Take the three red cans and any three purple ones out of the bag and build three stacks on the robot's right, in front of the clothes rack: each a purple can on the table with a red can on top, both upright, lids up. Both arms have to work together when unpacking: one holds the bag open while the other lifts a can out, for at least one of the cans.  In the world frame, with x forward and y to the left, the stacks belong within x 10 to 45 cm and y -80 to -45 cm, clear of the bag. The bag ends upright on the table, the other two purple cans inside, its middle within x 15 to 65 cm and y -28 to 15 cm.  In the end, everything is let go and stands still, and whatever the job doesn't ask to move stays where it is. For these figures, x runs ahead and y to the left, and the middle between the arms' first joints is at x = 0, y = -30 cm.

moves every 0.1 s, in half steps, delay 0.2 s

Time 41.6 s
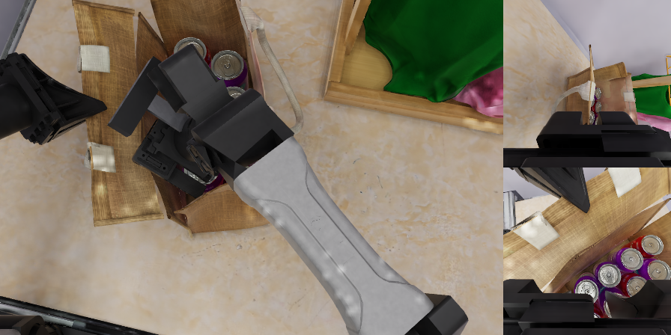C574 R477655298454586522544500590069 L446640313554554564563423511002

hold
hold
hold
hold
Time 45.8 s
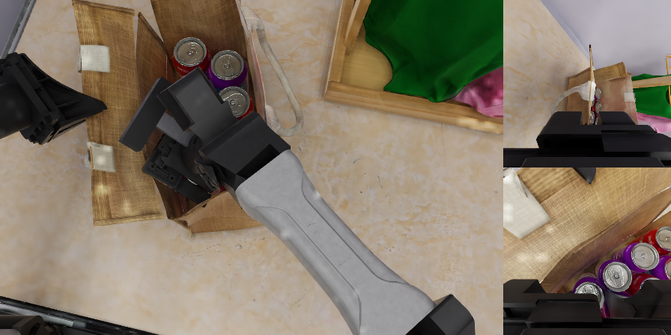C574 R477665297454586522544500590063 L446640313554554564564424511002

R502502501500500500460
R500482500
R497462501
R494416500501500504490
R486372503504502508490
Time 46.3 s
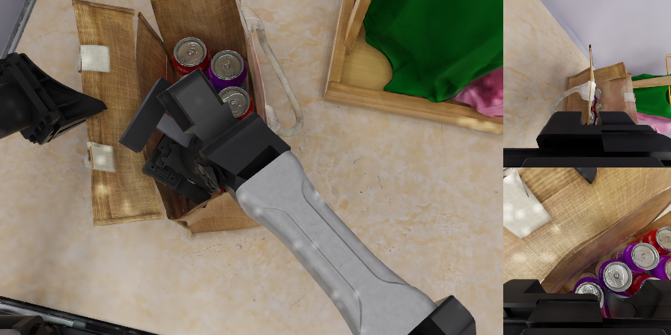C574 R478664296454586522543500590063 L446640313554554564564424511002

R483338511513504524490
R486330510519504535490
R506334502520512539490
R523312502526518546490
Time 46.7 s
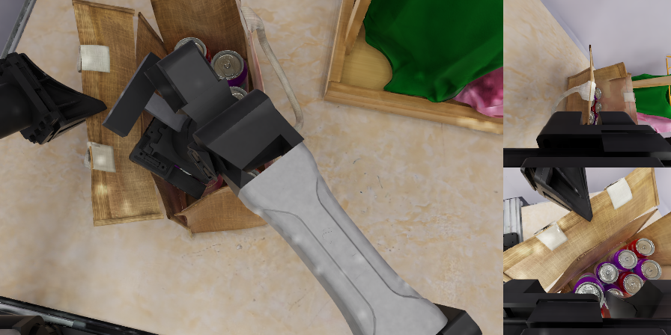C574 R477647296452584524544499590063 L446640313554554564564424511002

R533268508537526556490
R544240514545530563490
R550244527548534562490
R552268534546536560490
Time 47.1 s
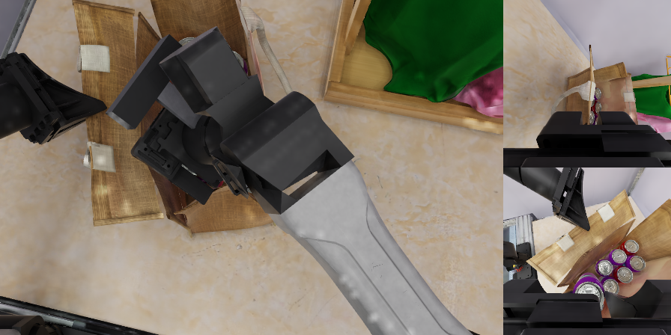C574 R480635293448580528549502587063 L446640313554554564564424511002

R570314543539542546490
R590340546535548538490
R624364552531556526490
R652380549525564518490
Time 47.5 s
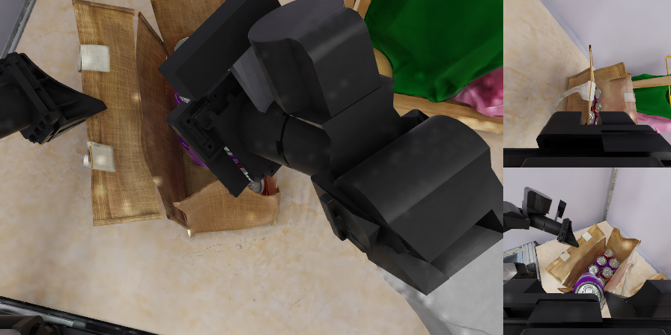C574 R493607292441565548565502576063 L446640313554554564564424511002

R670402537521568512490
R676420526517570506490
R671446503514568503490
R664472488508568501490
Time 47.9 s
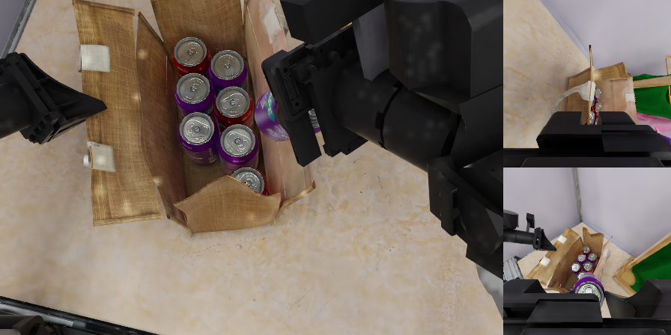C574 R514600298456563564584503555063 L446640313554554564564424511002

R648502467505564504490
R635510462506562507490
R627516455512560509490
R622510457517560511490
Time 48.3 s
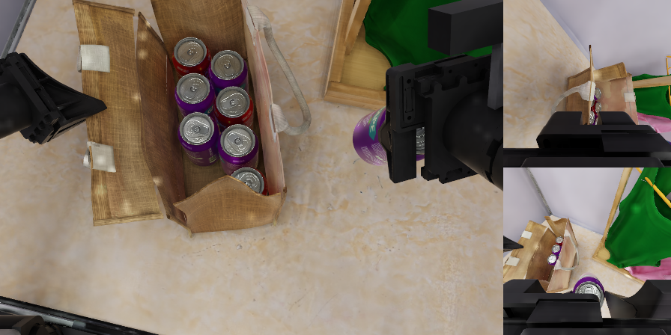C574 R541606289481572567597501525063 L446640313554554564564424511002

R620512459520560509490
R619512465519560507490
R620518469519560505490
R622526468516558502490
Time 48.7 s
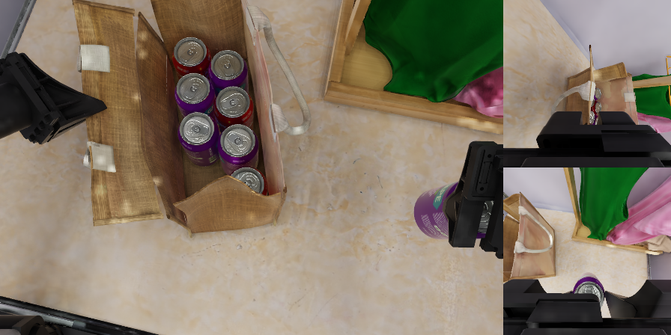C574 R561618272500580560600503496063 L446640313554554564564424511002

R624532464515558501490
R624534462511556498490
R626536463512552496490
R628540464510548495490
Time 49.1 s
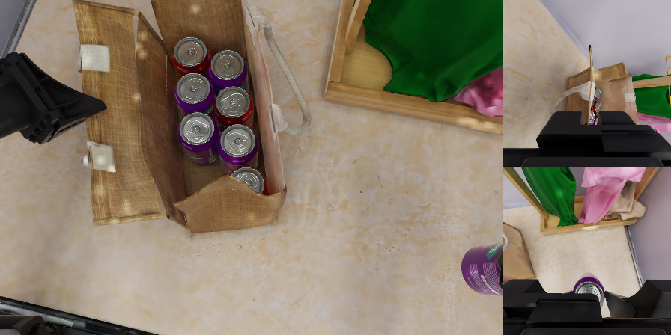C574 R577629259515584552595503468063 L446640313554554564564424511002

R625542467510542491490
R621542472508536490490
R596540495513522488490
R579540512516512485490
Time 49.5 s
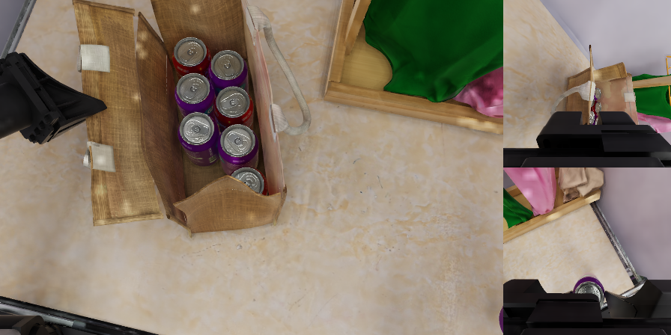C574 R595642244528589536579501438063 L446640313554554564564424511002

R559546532520502482490
R549550541522496480490
R547532545525496479490
R550514548525498479490
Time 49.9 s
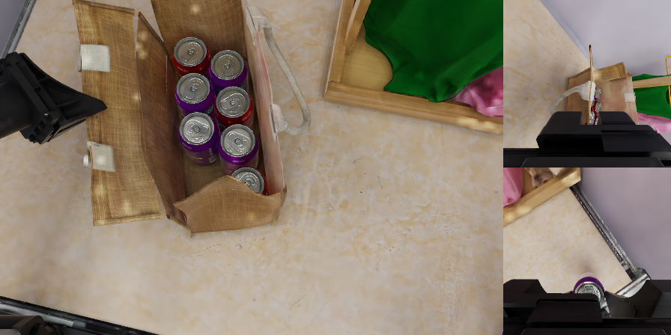C574 R602657236529592526570498429063 L446640313554554564564424511002

R552486551527498478490
R552472551525498477490
R547468545524498481490
R541470539521498482490
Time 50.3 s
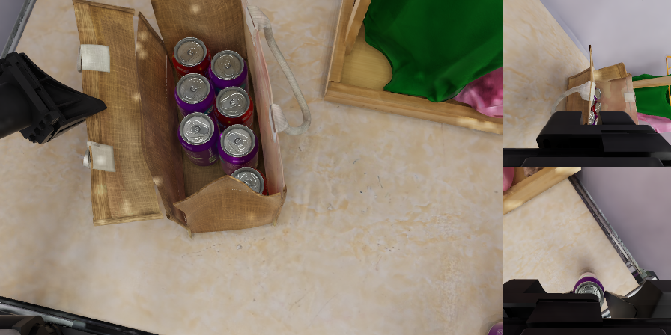C574 R602664236529592527571498429063 L446640313554554564564424511002

R538470535519498483490
R538472535518498485490
R535472532516500485490
R530474528515500488490
